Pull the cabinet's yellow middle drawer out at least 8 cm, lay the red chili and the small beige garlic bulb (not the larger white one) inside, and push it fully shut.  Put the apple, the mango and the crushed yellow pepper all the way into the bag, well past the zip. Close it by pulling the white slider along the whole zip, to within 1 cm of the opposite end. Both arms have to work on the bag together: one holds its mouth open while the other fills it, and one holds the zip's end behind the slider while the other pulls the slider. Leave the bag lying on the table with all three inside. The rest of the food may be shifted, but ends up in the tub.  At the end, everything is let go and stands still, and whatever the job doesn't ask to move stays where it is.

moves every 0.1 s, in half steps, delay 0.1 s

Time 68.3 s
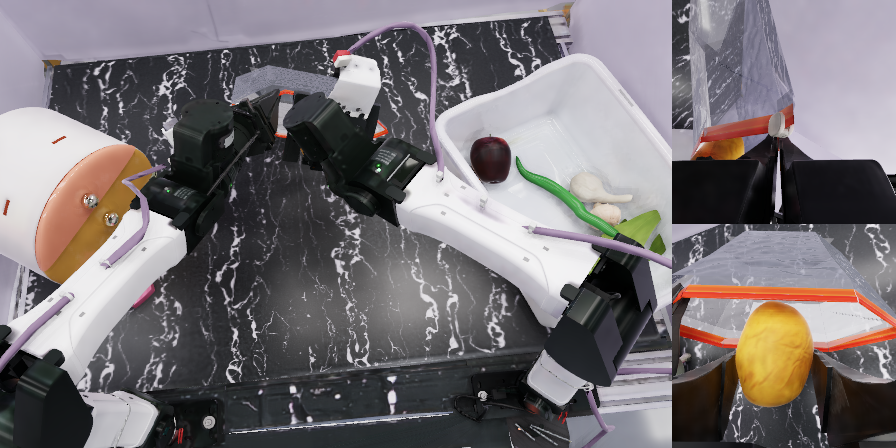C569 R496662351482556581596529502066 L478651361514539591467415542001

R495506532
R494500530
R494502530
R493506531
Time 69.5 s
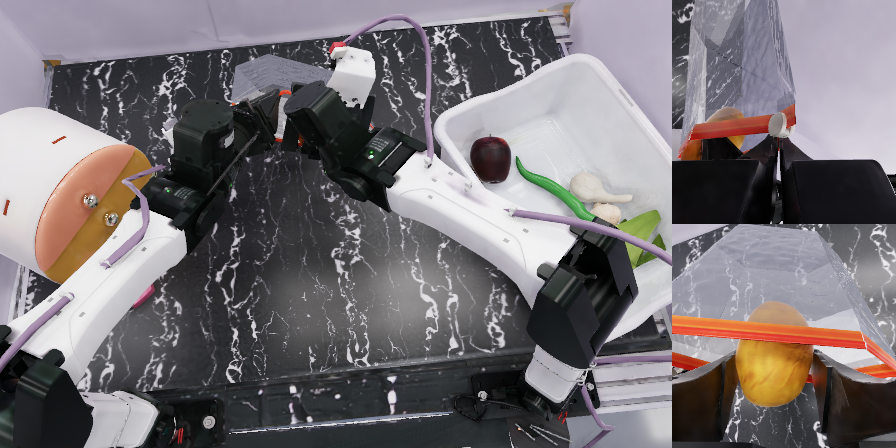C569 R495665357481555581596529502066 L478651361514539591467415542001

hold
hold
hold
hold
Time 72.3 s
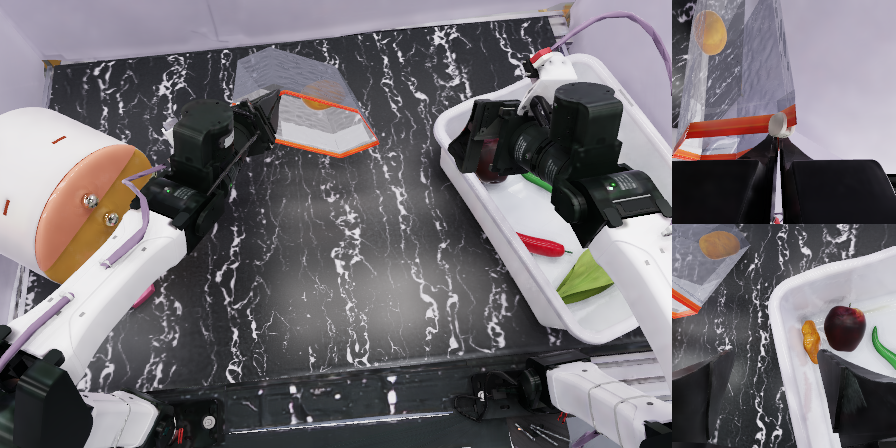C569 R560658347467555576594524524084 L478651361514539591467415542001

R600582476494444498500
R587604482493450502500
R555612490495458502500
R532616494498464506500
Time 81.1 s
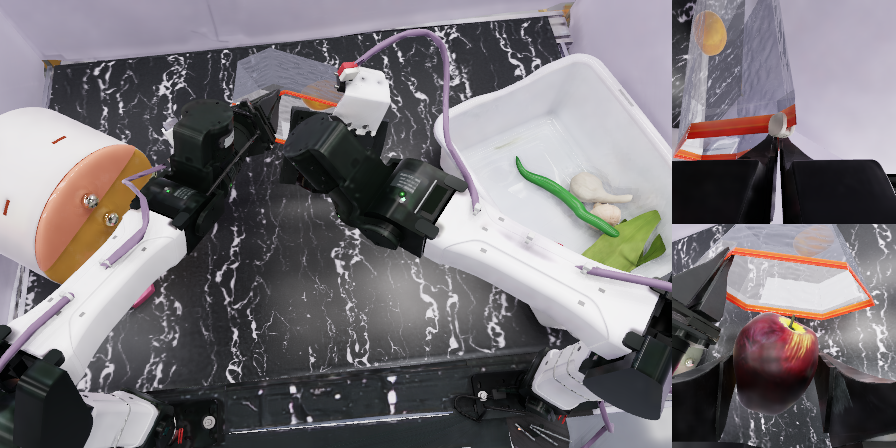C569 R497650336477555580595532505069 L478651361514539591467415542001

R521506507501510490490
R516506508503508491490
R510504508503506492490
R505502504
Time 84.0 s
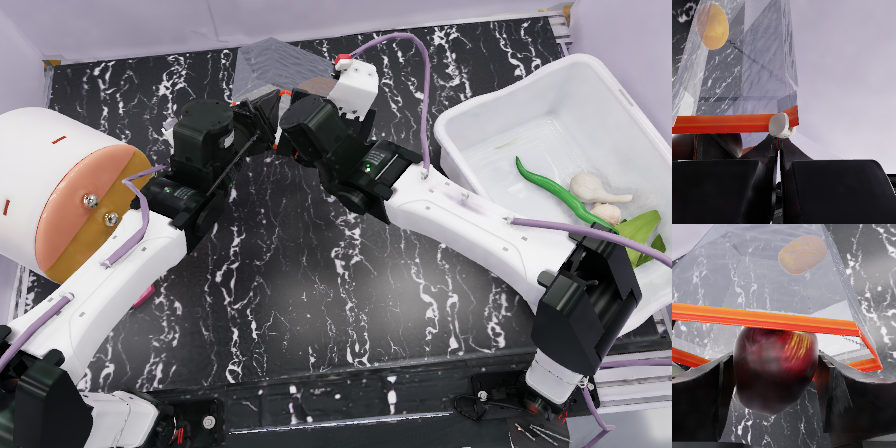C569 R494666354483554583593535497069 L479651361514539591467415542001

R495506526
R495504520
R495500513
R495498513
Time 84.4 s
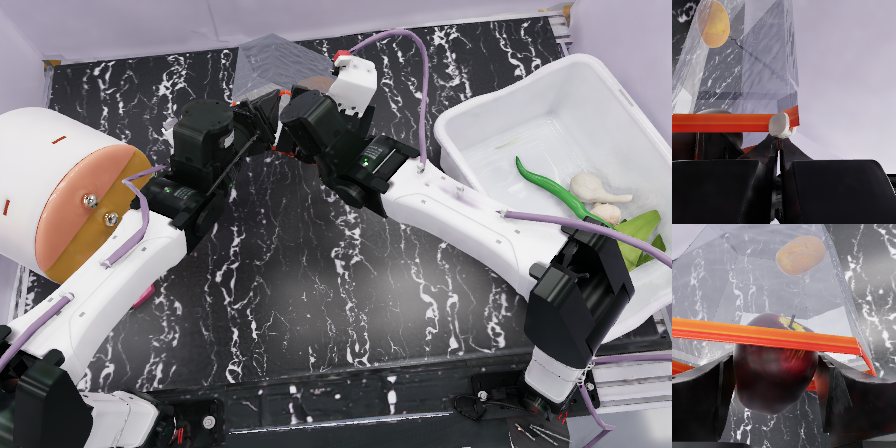C569 R493667356483554582594535496069 L479651361514539591467415542001

R495498513
R495498513
R496498511
R497498508
R497500503
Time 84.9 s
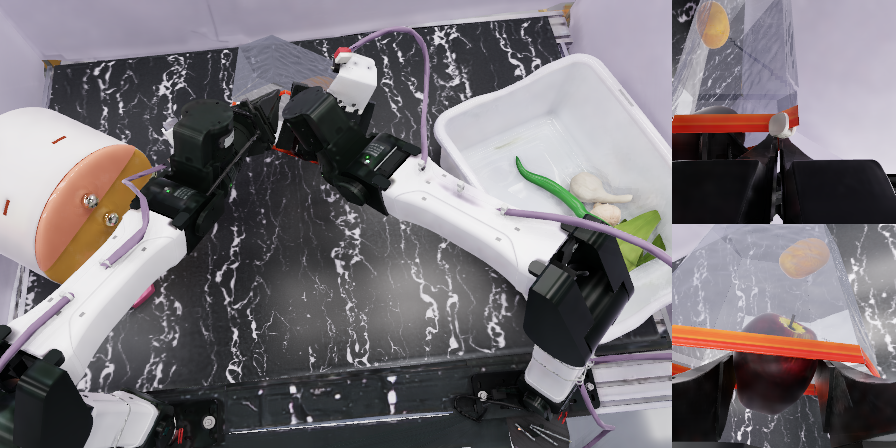C569 R493667358481554582593536498069 L479651361514539591467415542001

hold
hold
hold
hold
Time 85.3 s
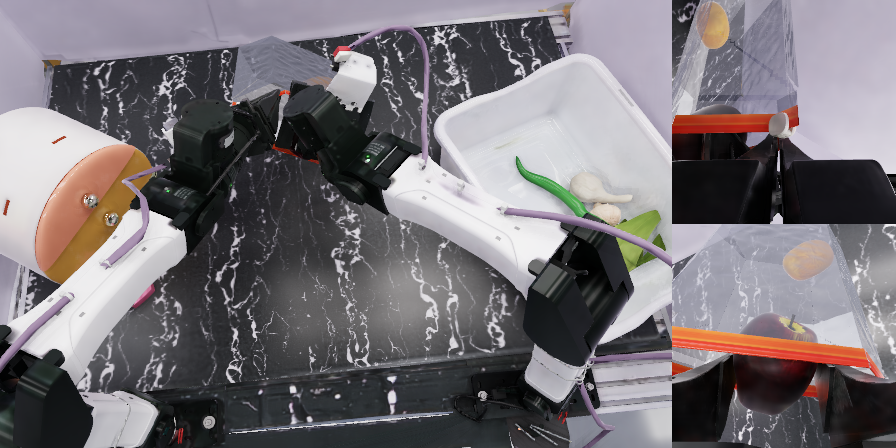C569 R493667358480553582593537499069 L479651361514539591467415542001

R503502499501502498516
R503502499501502498516
R503502499501502498515
hold
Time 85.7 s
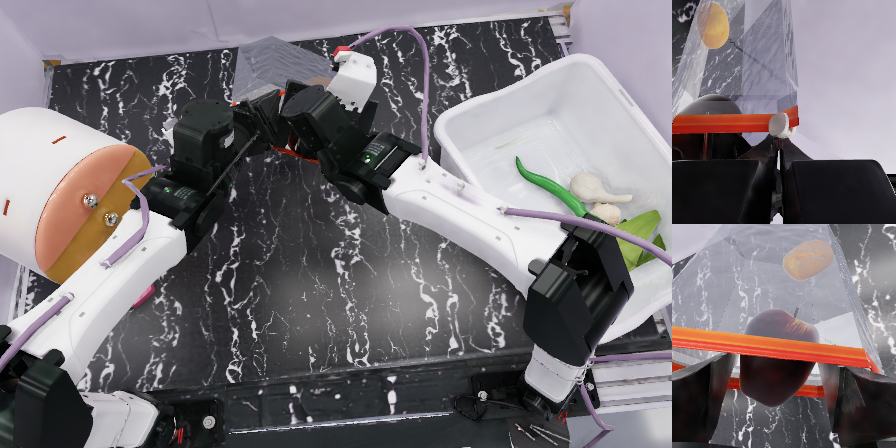C569 R493667358480553582593537499083 L479651361514539591467415542001

hold
hold
hold
R505490480
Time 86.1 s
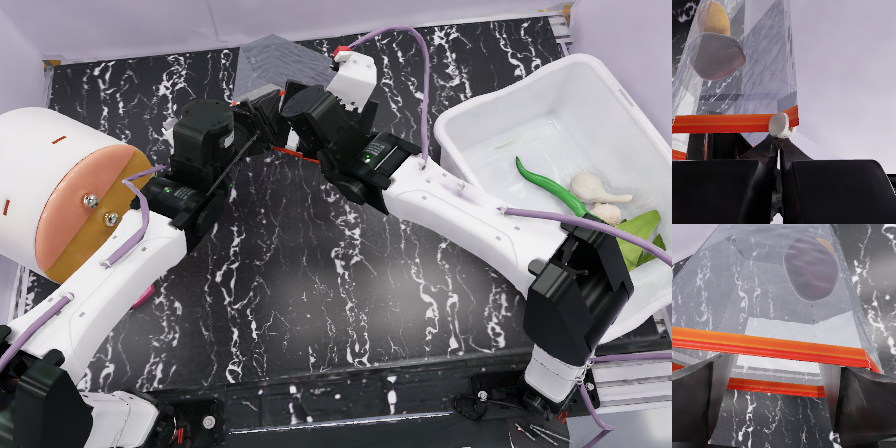C569 R493666358480553582593537499084 L479651361514539591467415542001

R506478460
R517462429
R525444399
R568436393498490499500
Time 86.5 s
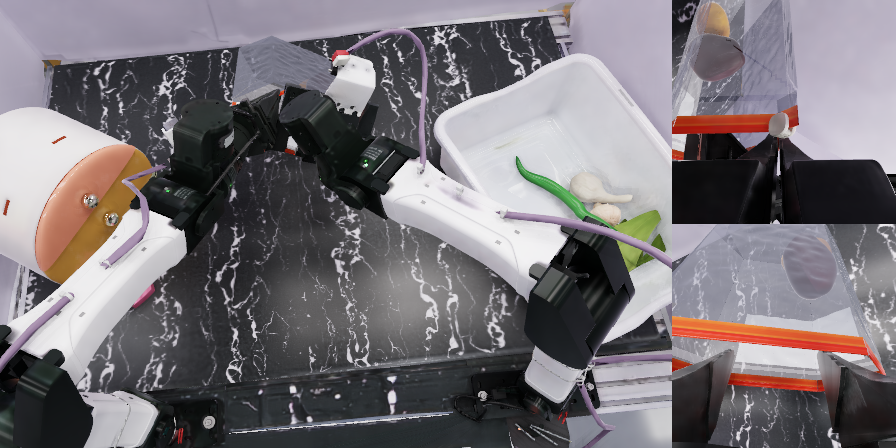C569 R493666355481553583594535499084 L478651361514539591467415542001

R609438403501482498500
R652464431498474493494
R667488453498466487494
R666504468497458484491
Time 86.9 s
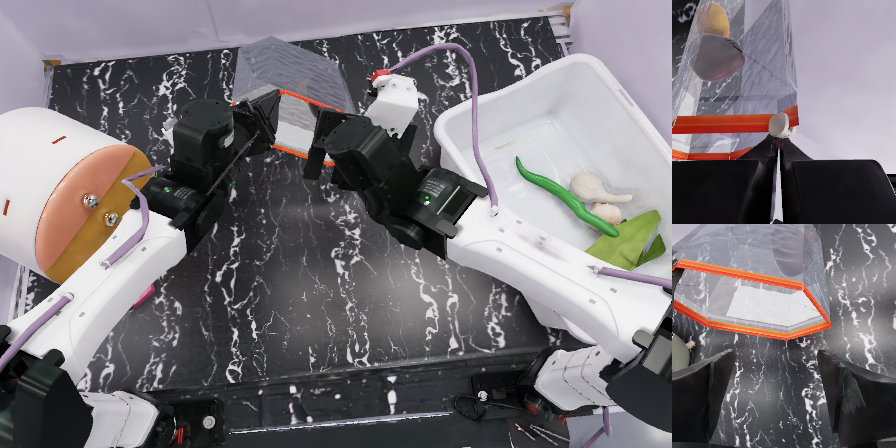C569 R509657341477552582594534505081 L478651361514539591467415542001

R655514464497450484495
R644512460498444487493
R637510455498440487495
R632516451497434484492
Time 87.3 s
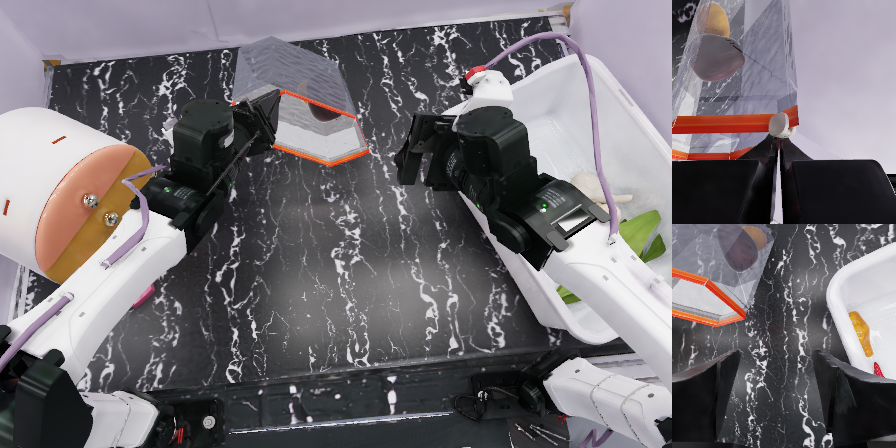C569 R539658341472555579595527515072 L478651361514539591467415542001

R630526444495428483495
R625544441492418480491
R618552436490412480493
R601570443491420488495
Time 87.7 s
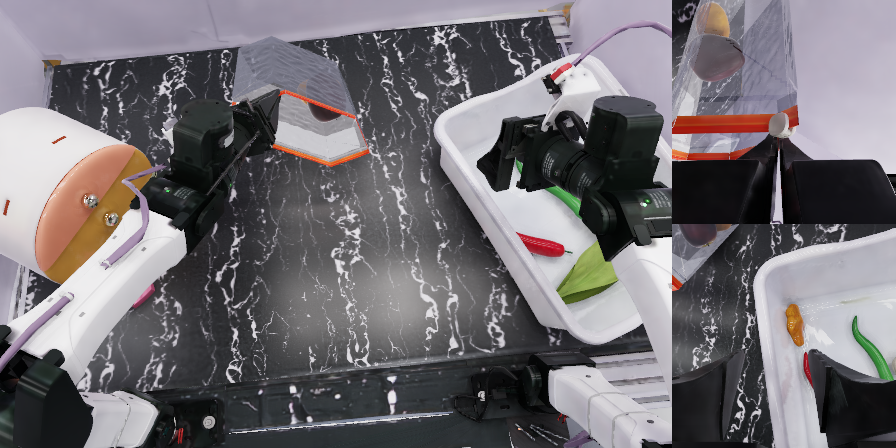C569 R568660339464559573593517532062 L478651361514539591467415542001

R584578454496432499500
R532594469502446505500
R487602483506458508500
R454592492505466510500
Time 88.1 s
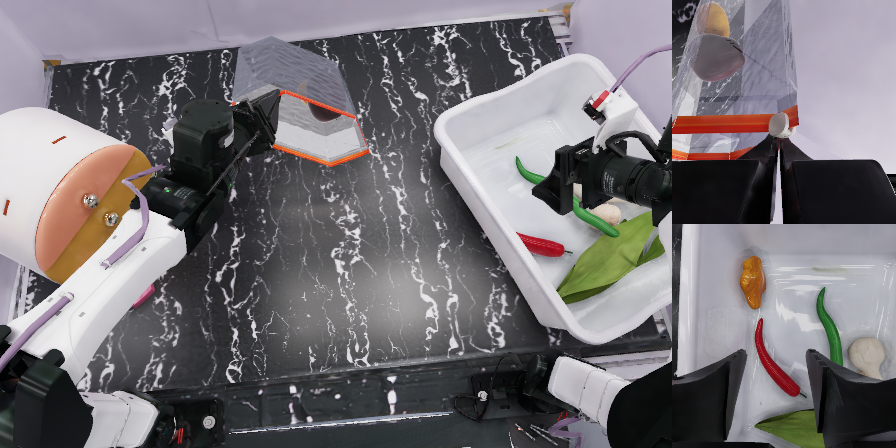C569 R588674336455566560586513550060 L478651361514539591467415542001

R454572505507474511500
R466532511511482510500
R472508507511486510500
R473496499509488512500
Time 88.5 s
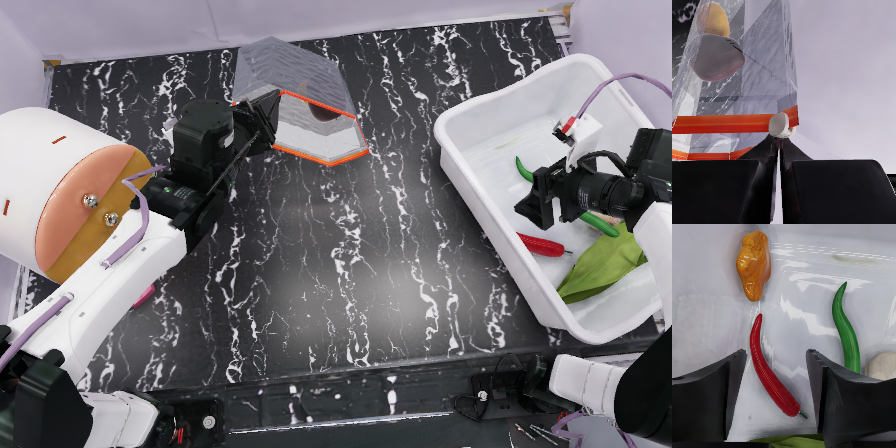C569 R585686336451567556581512557060 L478651361514539591467415542001

R470494494505488515500
R468498489504490514500
R469498487501490515500
R473498486500492513500
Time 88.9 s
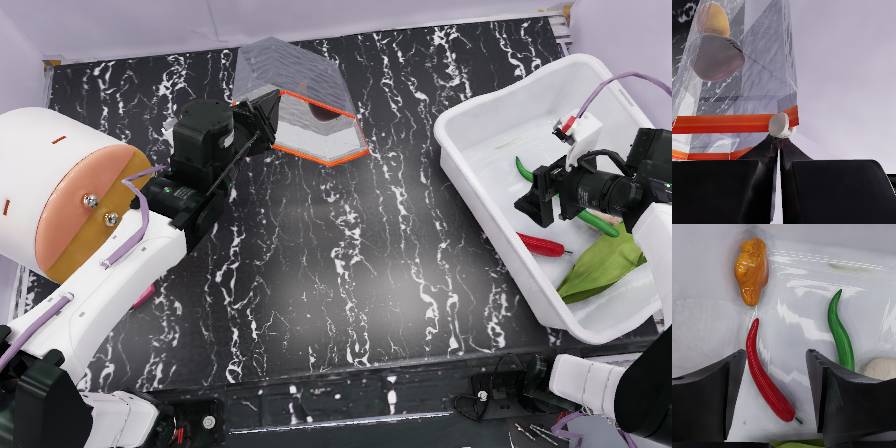C569 R585686337450565557580511559060 L478651361514539591467415542001

R478494490500492511500
R486494493500496506500
R489496494
R494498494
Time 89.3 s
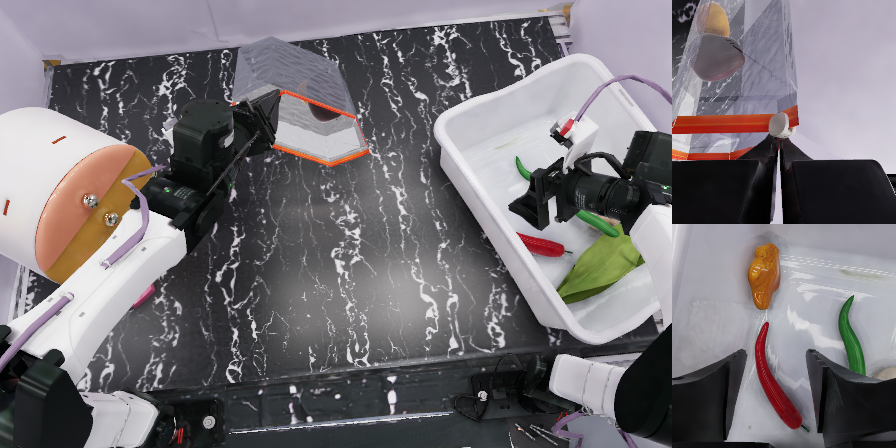C569 R582685336445562556578514561060 L478651361514539591467415542001

R498498495
R501498496
R501500496
R503502497
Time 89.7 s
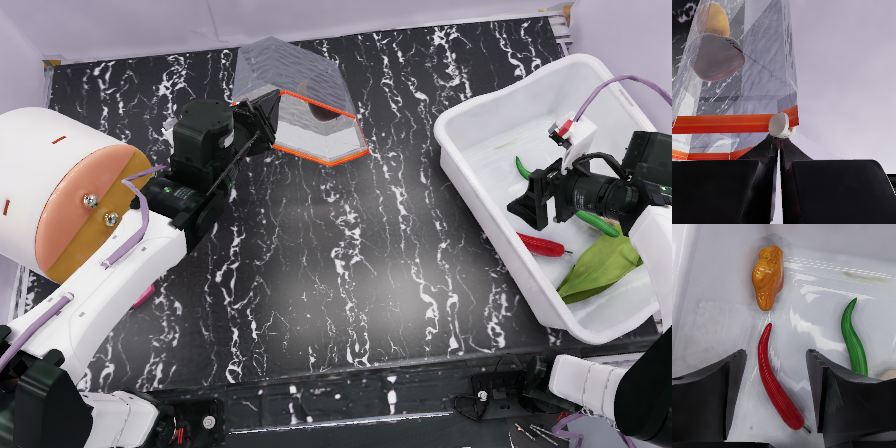C569 R581685336444562556577514562060 L478651361514539591467415542001

R503502499
hold
hold
hold
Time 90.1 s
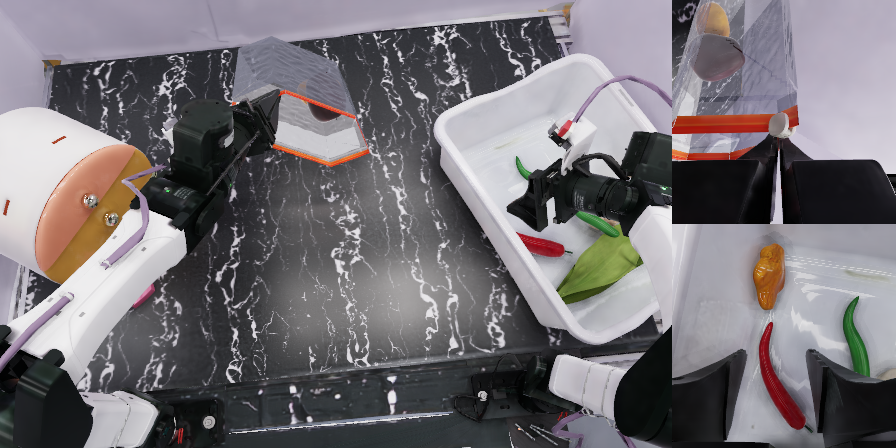C569 R581685336444562555577515562060 L478651361514539591467415542001

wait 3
R487514512502500501500
R472526526503500503500
R455544541505500504500
R448554556508502503500
R456552563509504503500
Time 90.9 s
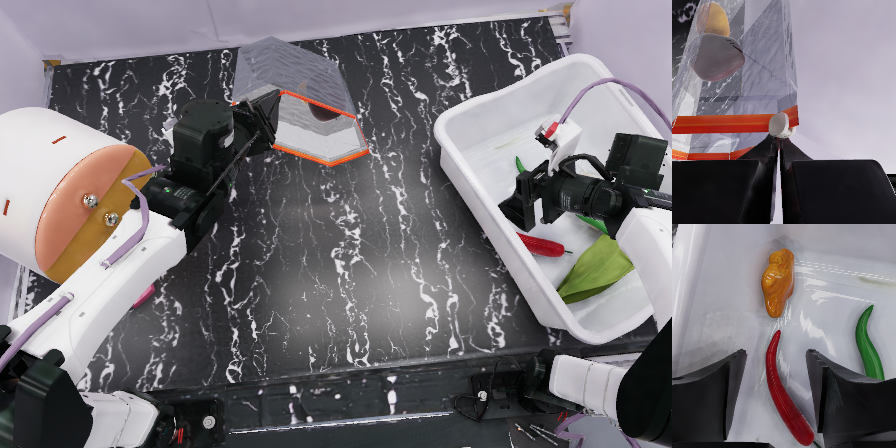C569 R576689337441561553576517563060 L478651361514539591467415542001

R464552566513506500500
R471552568513506498500
R469558563511506500500
R469560557508504501500
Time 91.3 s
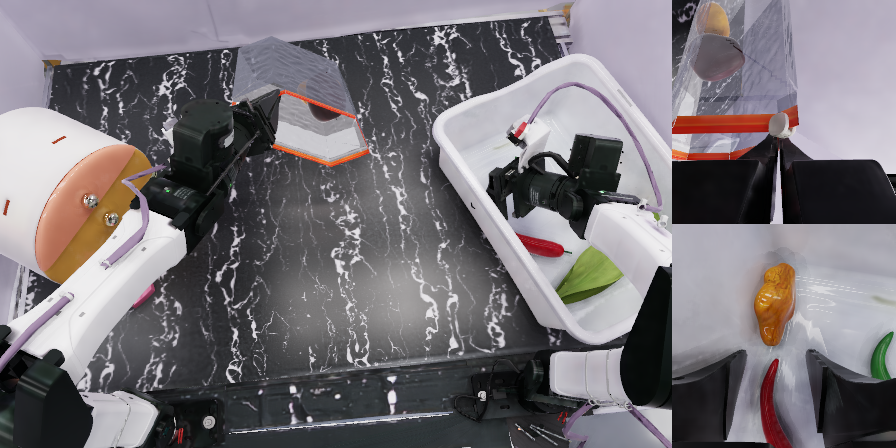C569 R569698343441560555576517563060 L478651361514539591467415542001

R478544543506504500500
R481526542506502500500
R481512542506502500500
R482512545
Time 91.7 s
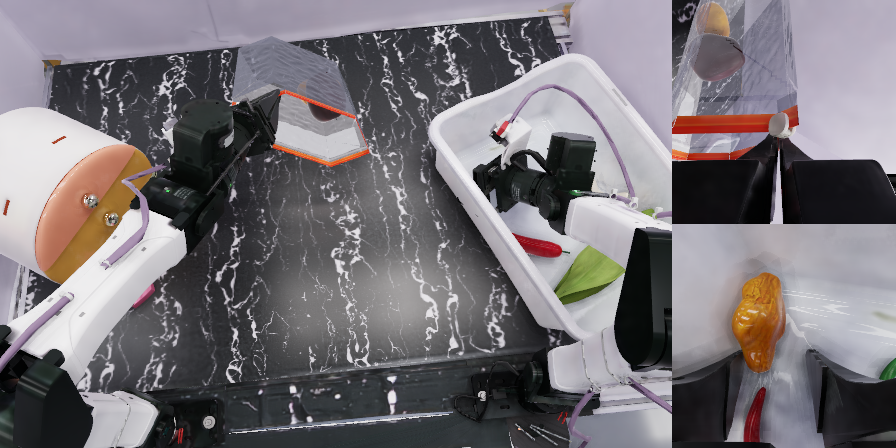C569 R566704349442558556576516563059 L478651361514539591467415542001

R483512543
R487512538
R492512527
R493512525
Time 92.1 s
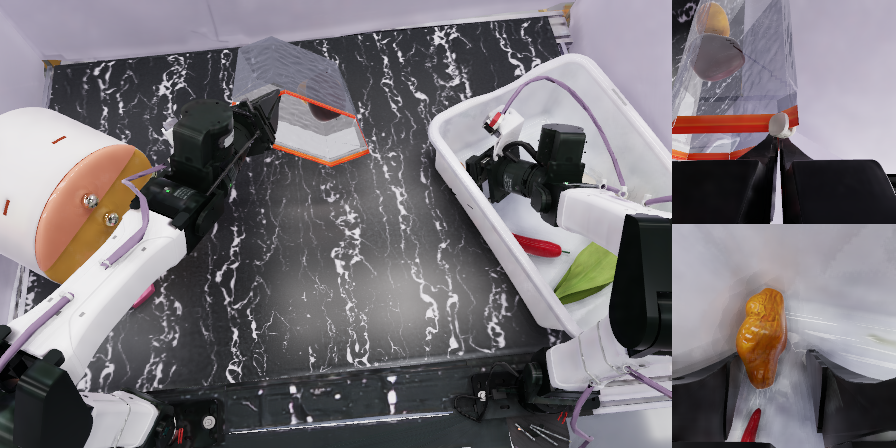C569 R563704353441557557576516563059 L478651361514539591467415542001

R493512525
R492512529
R491512531
R494512528
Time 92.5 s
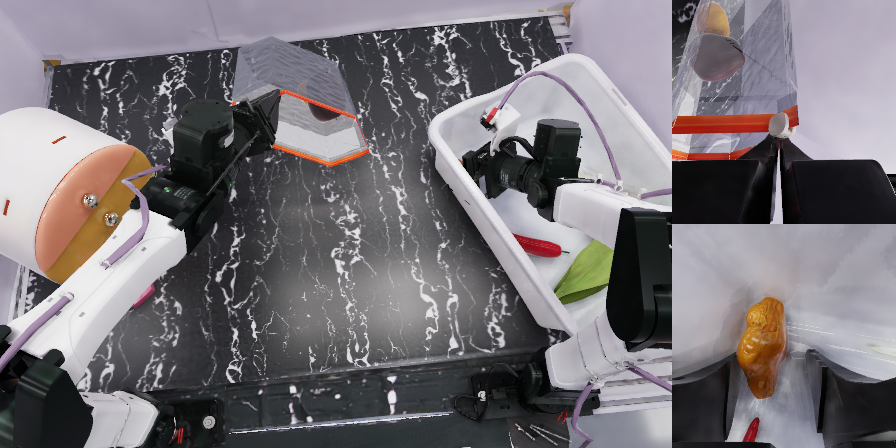C569 R562704356441557557576516563059 L478651361514539591467415542001

R496512522
R500512517
R501512515
R502512513
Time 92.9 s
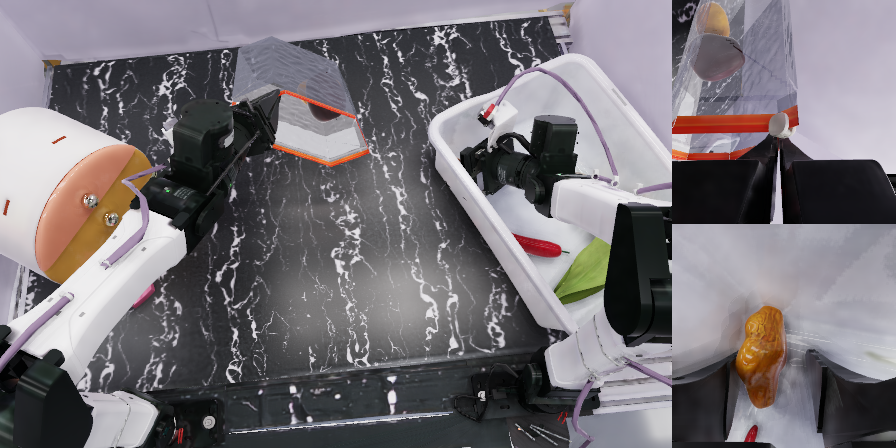C569 R561704357441557557576516563059 L478651361514539591467415542001

R502512513
R500512511
R502512505
R503512499
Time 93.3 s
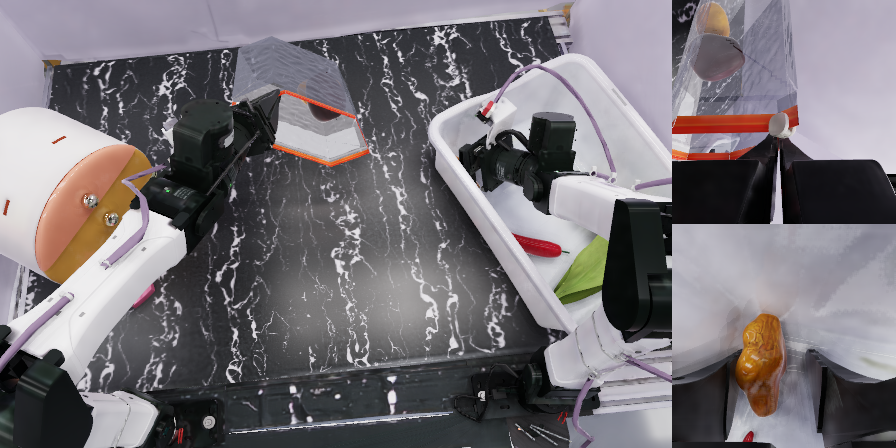C569 R561704359441557558576515563059 L478651361514539591467415542001

R501510496
R501510496
R501510496
R502510494
R502510494
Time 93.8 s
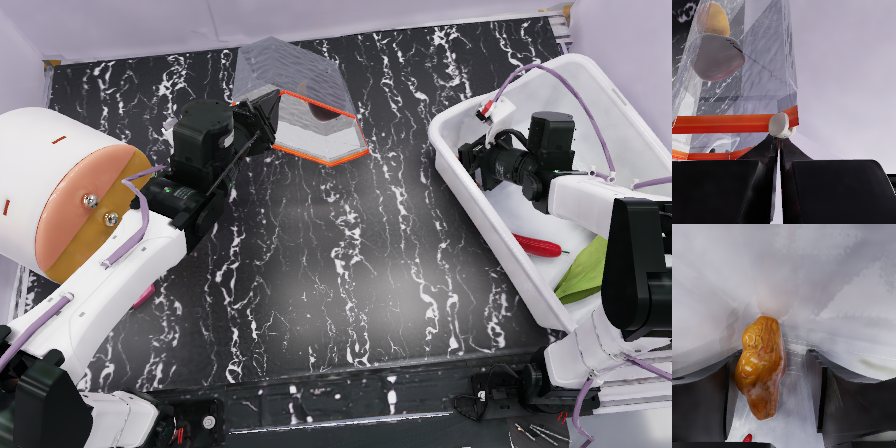C569 R561704359442557558576514563059 L478651361514539591467415542001

R502510494
R500510494
R500508494
R501510492496500499460
R501510492496500499460
R500508489496498501460
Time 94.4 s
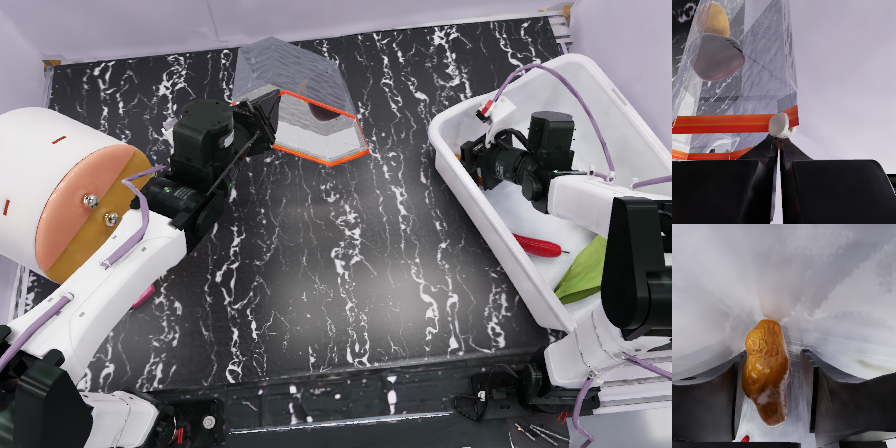C569 R562704360443557559577513562037 L478651361514539591467415542001

R496506488495498502473
R496506488495498502474
R496506488495498502474
R502484484
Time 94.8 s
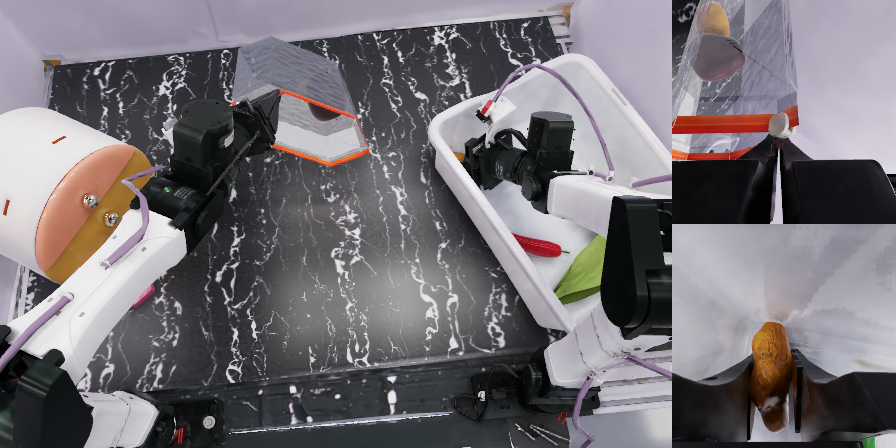C569 R562704360443557559577513562026 L478651361514539591467415542001

R505464480
R511428474
R516394474
R519344483508500503490
R522298499518500502490
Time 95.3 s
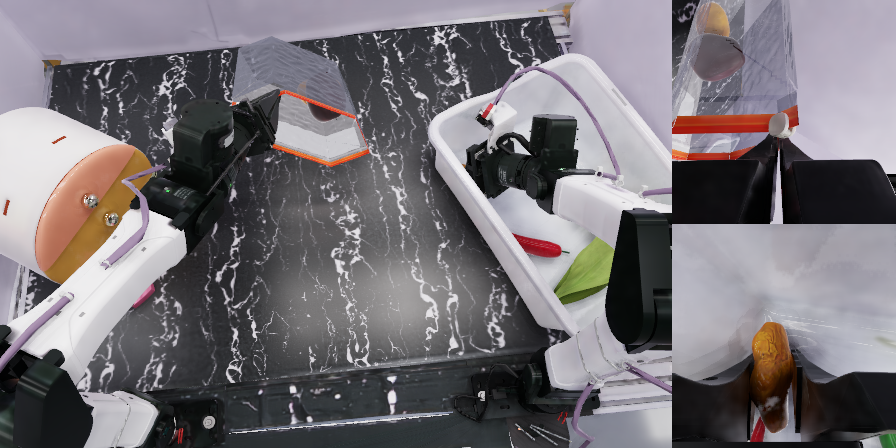C569 R562702353443564552578521560026 L478651361514539591467415542001

R506272502525502502490
R488274492525500502490
R445312476517512506490
R410348468511526510490
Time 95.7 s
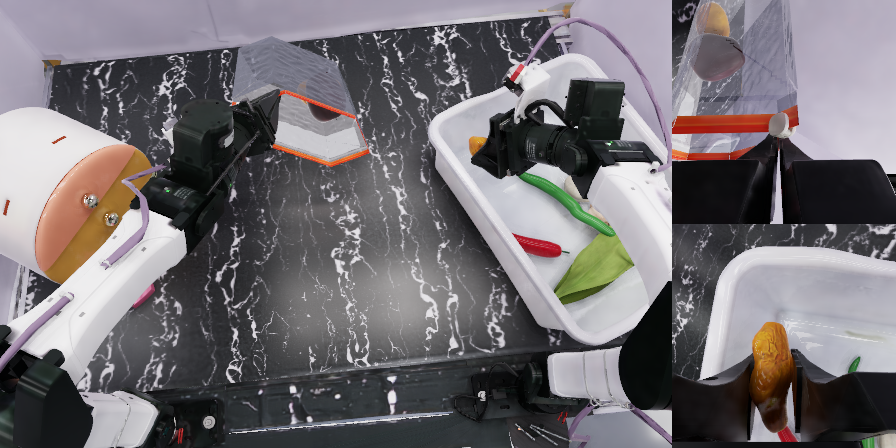C569 R563675352444561556579518559026 L478651361514539591467415542001

R369384468508544513490
R359398479510562519490
R362408495513574522490
R365412509519580524490
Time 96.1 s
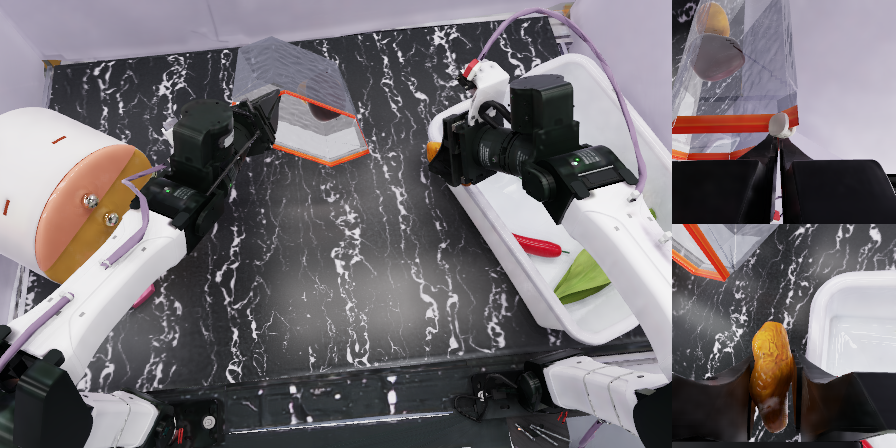C569 R540665341449565556584523550026 L478651361514539591467415542001

R366406524524584528490
R360398535527584531490
R369402540527582533490
R384408533525576532490
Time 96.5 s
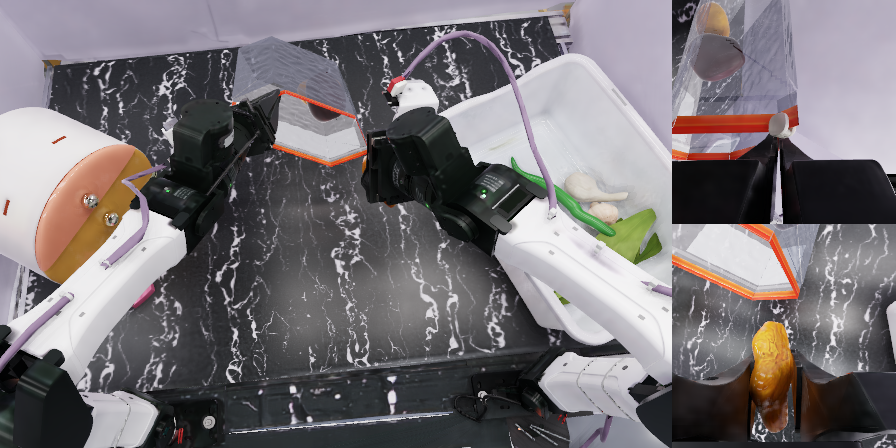C569 R514663335464565567593524527026 L478651361514539591467415542001

R421416531523566530490
R445420529522556527490
R478426532522542523490
R495428532520530520490
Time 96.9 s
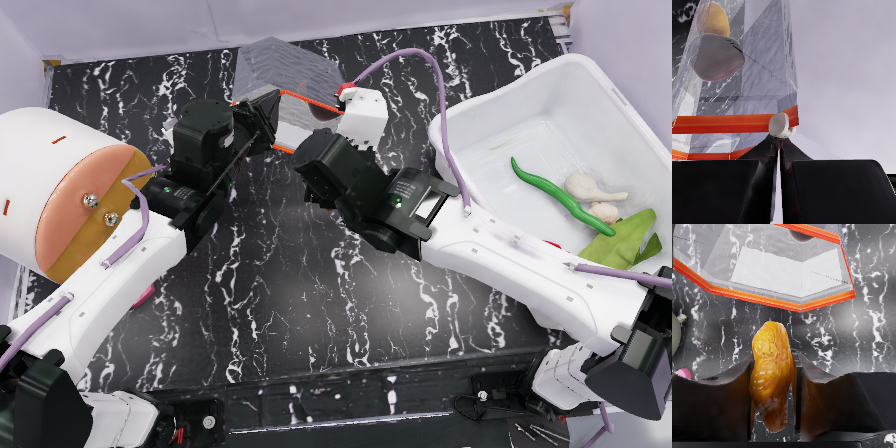C569 R498661334478562575596528505026 L478651361514539591467415542001

R504432531521522518490
R501432528519516517490
R497430527521512518490
R493430525519510517490
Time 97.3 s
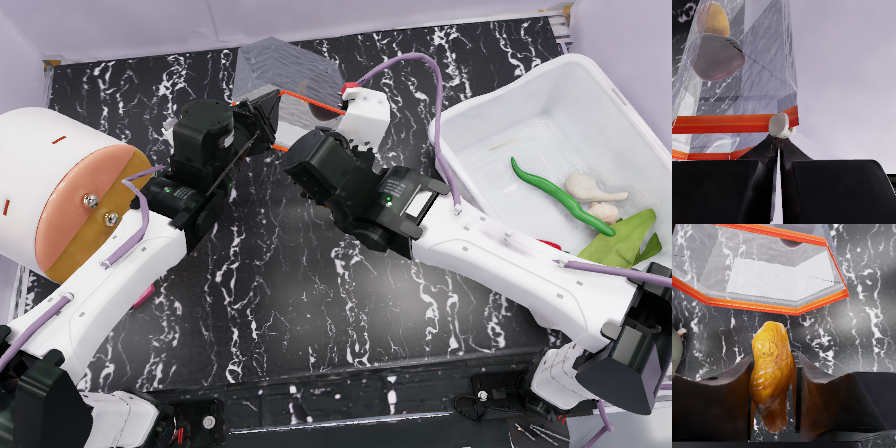C569 R499661335484562577596528498026 L478651361514539591467415542001

R492436523519508517490
R491446518515504516490
R493462513511502512490
R498472506506500508490
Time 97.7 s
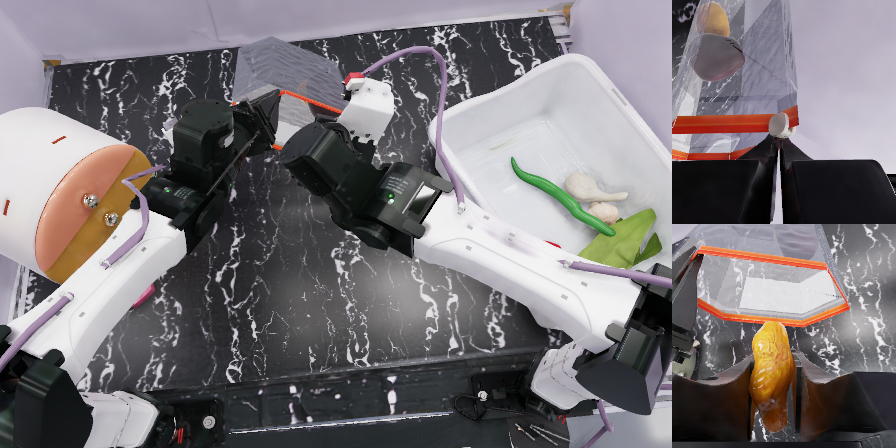C569 R498656338484556581594533496026 L478651361514539591467415542001

R499478502504500506490
R501486498
R501494498
hold
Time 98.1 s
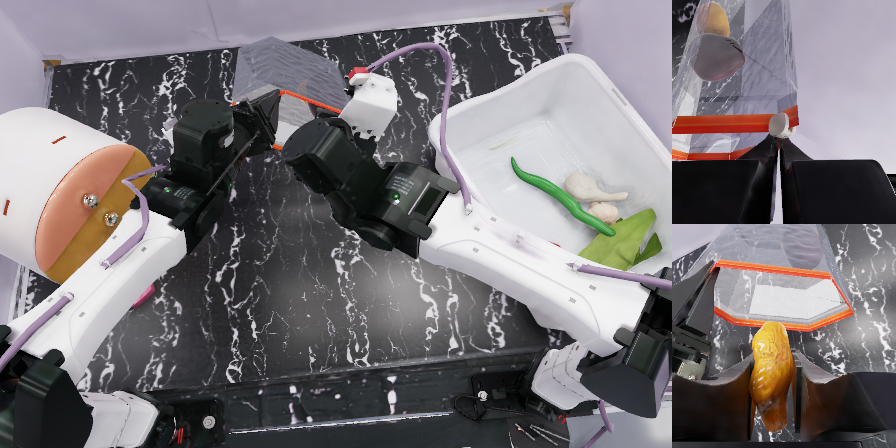C569 R498652338482553583593536497026 L478651361514539591467415542001

R501508498
R501510498
R501510498
R501508498
R501508498
R501508498
R501508498
R501508498
R497518509497500501490
R493530521497502508490
R485546537497504514490
R479564554497506520490
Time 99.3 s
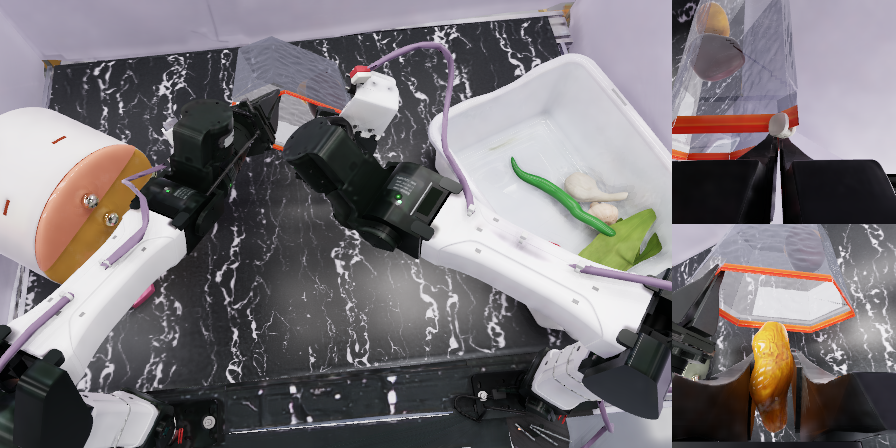C569 R497651339482552584592538497026 L478651361514539591467415542001

R477568560497504516490
R475566559496502511490
R474552550495498507490
R475542546498496506490
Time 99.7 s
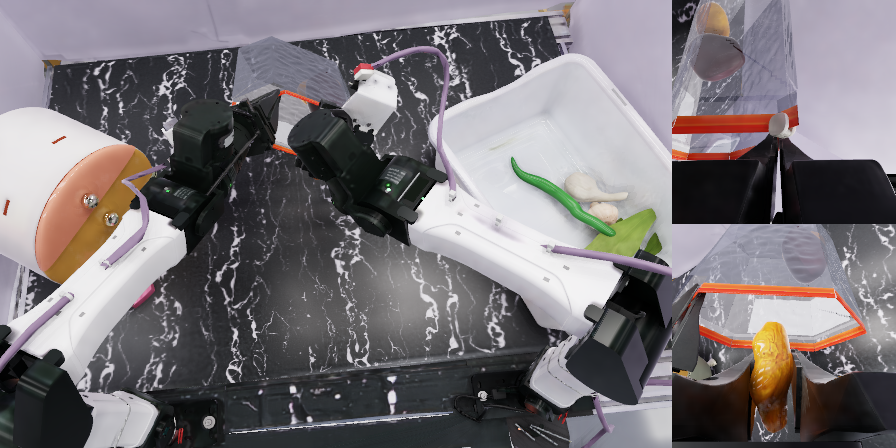C569 R496659347482551584590543493026 L478651361514539591467415542001

R478534545498496506490
R478526545499496504490
R478520543
R480514539
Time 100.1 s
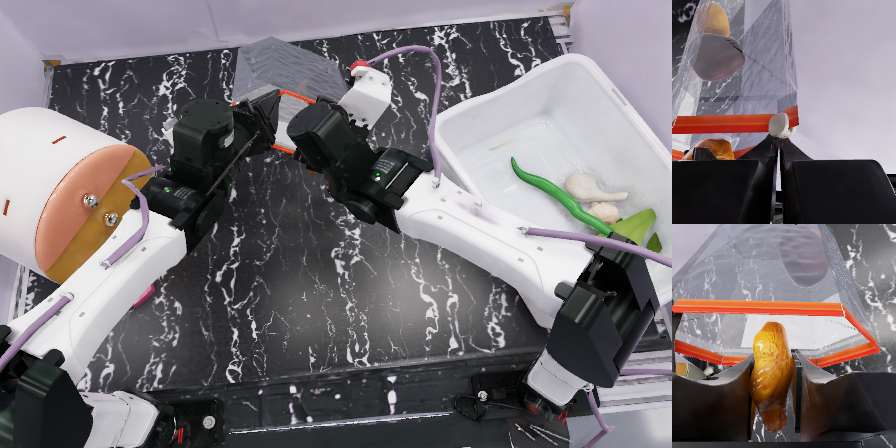C569 R495664352482553583589544491026 L478651361514539591467415542001

R482512534501494503490
R485510524
R485512524
R487512525
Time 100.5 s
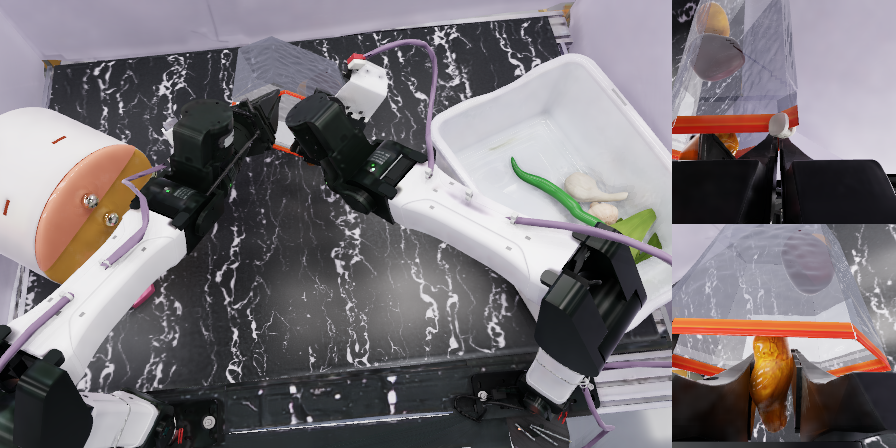C569 R494665355481552583589545492026 L478651361514539591467415542001

R485514529
R487516529
R487514525
R489510519
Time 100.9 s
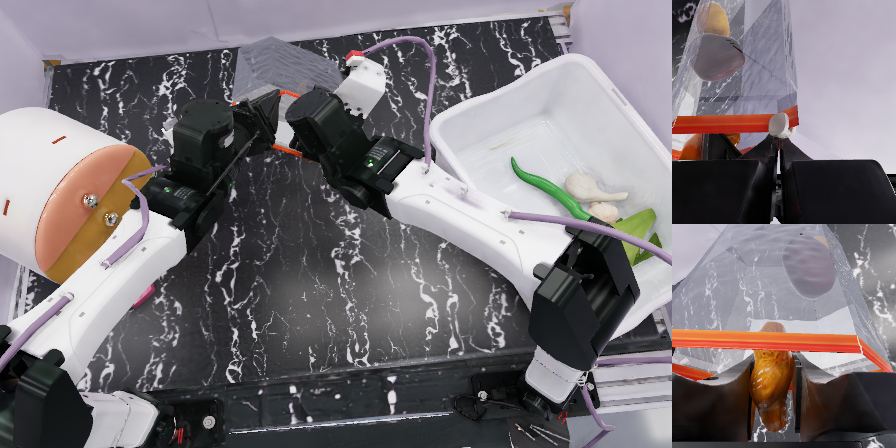C569 R493666358481552583589545492026 L478651361514539591467415542001

R488508515
R489506513
R491506514
R491506514
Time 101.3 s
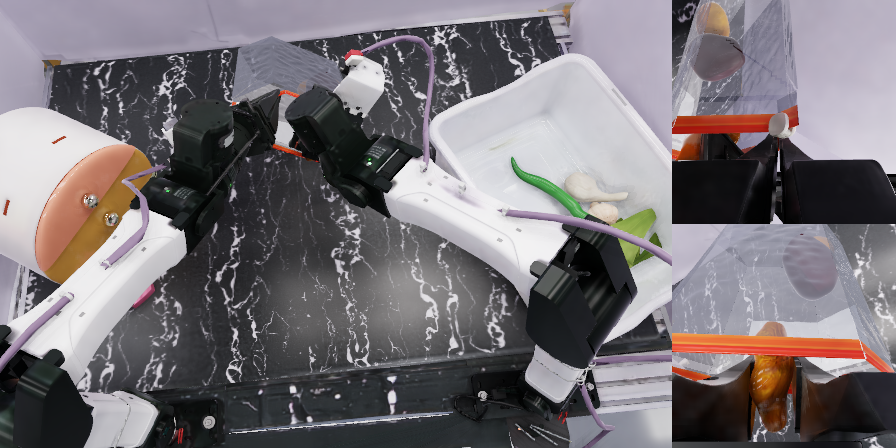C569 R493666358481552583589545492026 L478651361514539591467415542001

R492506512
R494506506
R496502501
hold
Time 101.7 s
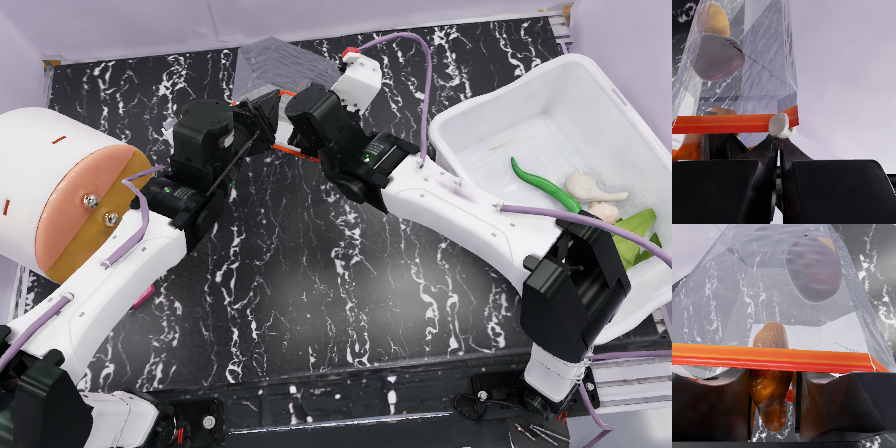C569 R492667360480552583589545493026 L478651361514539591467415542001

hold
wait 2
R500498500500502500524
R500498500500500500524
R500498500500502500523
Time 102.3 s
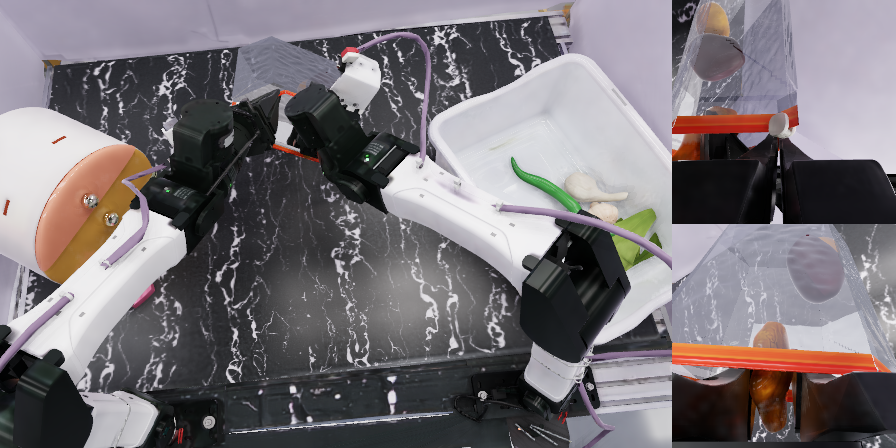C569 R491667360479552583589545494036 L478651361514539591467415542001

hold
R503502499
R503504499
R503504499
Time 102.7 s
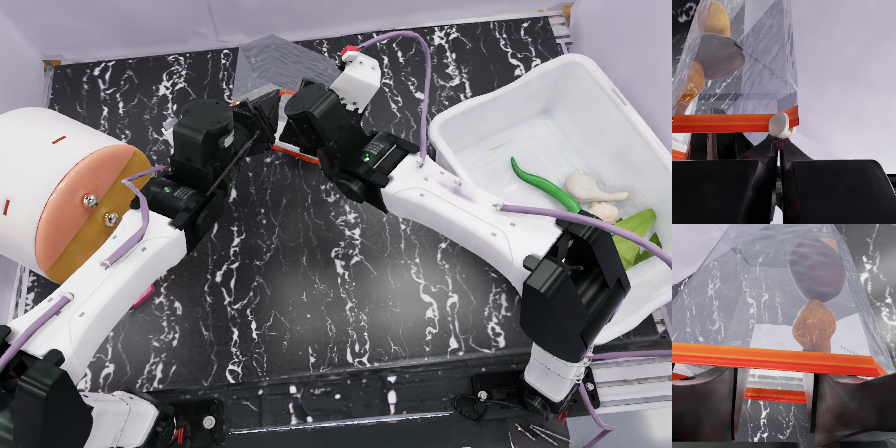C569 R491667360479552583589546494048 L478651361514539591467415542001

R504494482499502504500
R506484466499502510500
R513468441497504520500
R518450419497506527500
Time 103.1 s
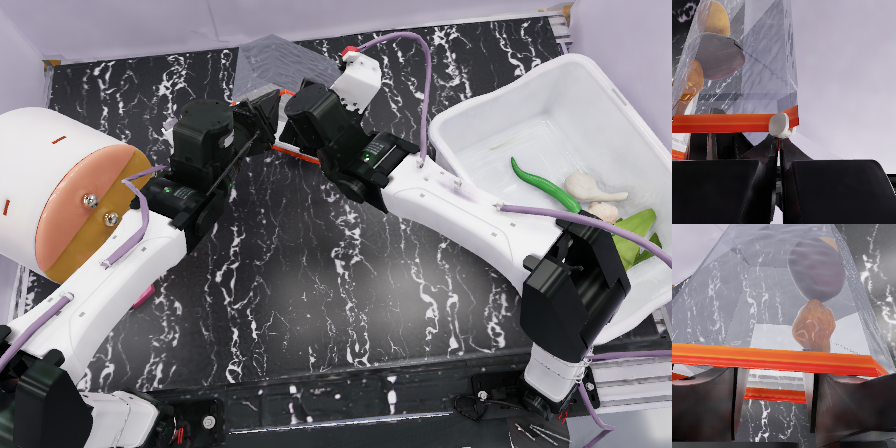C569 R492667359479552583588547493048 L478651361514539591467415542001

R520430426498510548500 L504486514
R523422449497512563500 L507472528
R530440481494516576500 L511460542
R528452504491516586500 L510454548
